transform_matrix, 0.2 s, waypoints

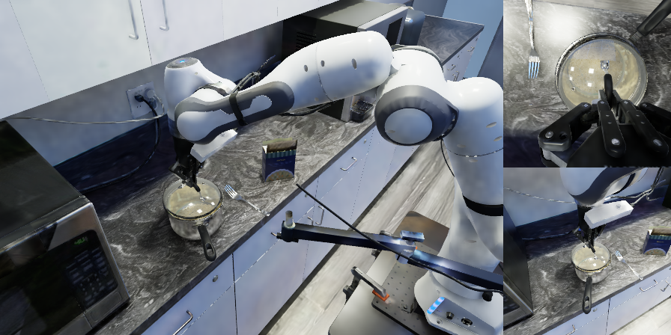R 662 262 171, 3 2 -100, -10 100 2, 13. Camera 57 716 798, 51 -60 -62, -76 -65 0
matrix: -0.995 -0.096 0.031 0.662 -0.095 0.995 0.021 0.262 -0.033 0.018 -0.999 0.171; gripper: 0.013

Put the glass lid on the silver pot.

matrix: -0.996 -0.089 0.023 0.662 -0.089 0.996 0.014 0.261 -0.024 0.012 -1.000 0.160; gripper: 0.000
